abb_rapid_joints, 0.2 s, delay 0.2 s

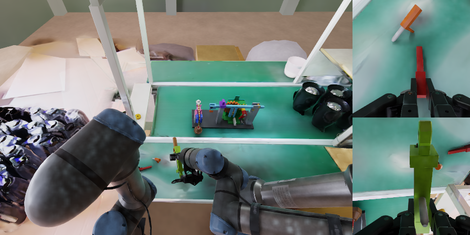R joints -16 -56 -152 -34 68 -121, 310 6 174, 48 33 -81, -23 94 25, 19. L joints -28 -88 -151 -65 58 141, 306 230 16, 24 -67 -71, -94 -33 0, 14. Camera -85 -1 914, 65 2 -76, 3 -100 -1
T_ROB_R: MoveAbsJ [-15.9,-55.7,-151.8,-33.6,68.3,-121.4], vmax, fine, tool0;
T_ROB_R: g_MoveTo 18.7;
T_ROB_L: MoveAbsJ [-28.4,-87.6,-151.5,-64.8,58.1,141.1], vmax, fine, tool0;
T_ROB_L: g_MoveTo 13.8;

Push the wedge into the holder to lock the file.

T_ROB_R: g_MoveTo 0.0;
T_ROB_L: MoveAbsJ [-28.4,-80.3,-149.1,-74.6,58.1,141.1], vmax, fine, tool0;
T_ROB_L: g_MoveTo 0.1;
